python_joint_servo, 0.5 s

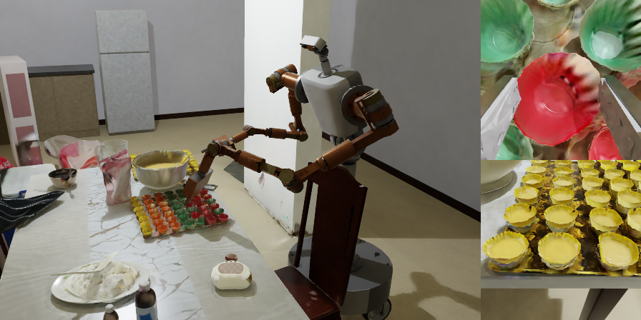R joints 94 -88 -65 -117 22 32 -7, 431 -464 85, 93 -1 -36, -1 -100 2, 84. L joints 7 97 -48 -53 -32 74 -14, 641 7 49, 31 -29 -90, -67 -74 0, 38. Camera 1016 1677 857, -32 -88 -34, -94 34 0
right.servo_j([1.637, -1.535, -1.132, -2.047, 0.386, 0.557, -0.123])
right.gripper.move(0.084)
left.servo_j([0.118, 1.691, -0.837, -0.931, -0.552, 1.298, -0.251])
left.gripper.move(0.038)

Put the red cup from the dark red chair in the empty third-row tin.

right.servo_j([1.633, -1.531, -1.132, -2.045, 0.391, 0.551, -0.123])
right.gripper.move(0.083)
left.servo_j([0.122, 1.685, -0.807, -0.918, -0.567, 1.269, -0.258])
left.gripper.move(0.050)
